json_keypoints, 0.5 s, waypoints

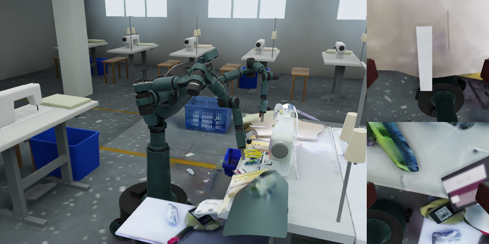R 690 -168 76, 19 2 -98, 38 -93 5, 86. L 627 387 94, 0 0 -100, 37 -93 0, 86. Base. Head 5 60. Camera 1151 -1644 806, -45 82 -34, 88 48 0
{"right": {"points": [667.4, -170.4, 193.7, 670.4, -118.7, 73.2, 710.3, -216.7, 78.7]}, "left": {"points": [626.8, 387.0, 213.8, 646.7, 337.8, 93.9, 607.5, 436.2, 93.8]}, "base": [0.0, 0.0, 0.000], "head": [0.087, 1.047]}

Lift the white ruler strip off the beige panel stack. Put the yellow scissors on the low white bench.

{"right": {"points": [650.7, -22.3, 187.7, 649.0, 39.5, 72.0, 705.1, -50.5, 71.7]}, "left": {"points": [626.4, 387.6, 213.8, 646.3, 338.3, 93.9, 607.2, 436.8, 93.8]}, "base": [0.0, 0.0, 0.003]}
